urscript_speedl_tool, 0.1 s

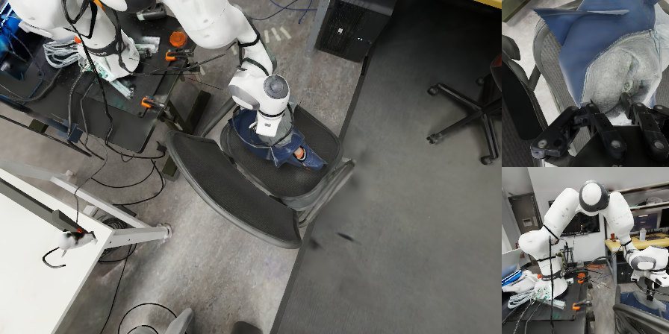R 53 992 364, -3 100 3, 83 1 55, 40. Camera 930, -1 98 20, 100 1 0

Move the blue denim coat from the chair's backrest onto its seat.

speedl(in_tool([0.000, 0.000, 0.000, 0.00, 0.00, 0.00]), a=5)
rq_move(81)
